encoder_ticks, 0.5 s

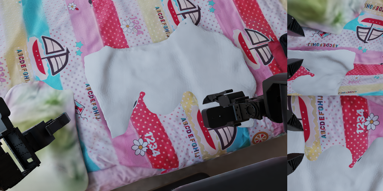R joints -46 -76 85 -147 -20 60 14, 278 -210 151, 27 23 -93, 96 -9 26, 45. L joints -42 86 -68 -129 122 18 31, 384 229 221, 46 -37 -81, 1 -91 42, 45. Camera 160 54 929, 29 -10 -95, -34 -94 0
1523,1183,3012,377,1821,2736,2205,45,1569,3023,1279,584,3433,2249,2398,45

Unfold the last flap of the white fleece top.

1441,1217,2898,475,1795,2753,2428,46,1569,3023,1279,584,3433,2249,2398,46
